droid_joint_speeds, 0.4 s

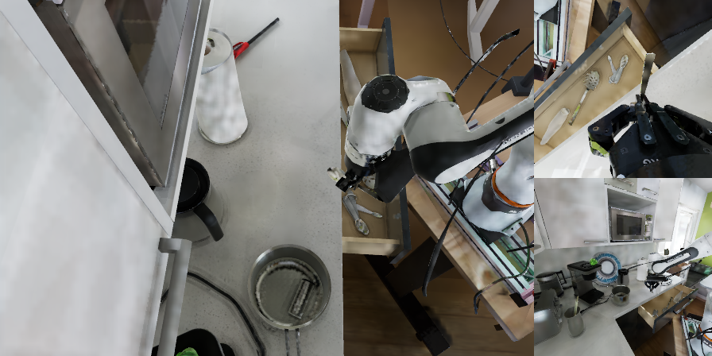R joints -8 -19 -17 -145 -7 125 53, 178 373 100, -1 -5 -100, -29 96 -4, 6. Camera -79 734 948, 39 -20 -90, -48 -88 -1

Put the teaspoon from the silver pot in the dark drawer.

[-0.31, -0.04, -0.19, -0.41, -0.18, 0.37, 0.01, 1.00]
